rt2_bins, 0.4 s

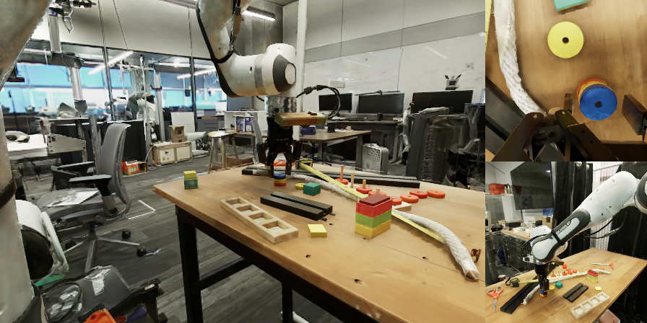R 633 188 35, 0 -1 -100, -96 27 0, 51. Camera 64 -313 227, 64 74 -20, 76 -65 -3

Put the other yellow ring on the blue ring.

0 125 124 144 129 129 131 89
